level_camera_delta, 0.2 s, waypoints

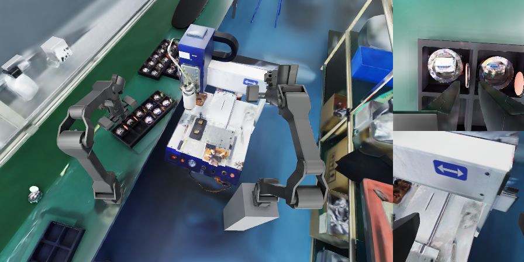R 275 592 534, 2 65 76, 100 0 -2, 86. L -362 786 528, -15 99 8, 56 2 83, 16. Camera 875, 0 86 51, 100 0 0

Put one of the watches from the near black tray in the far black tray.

R499499500500500500500 L504502500500501500501
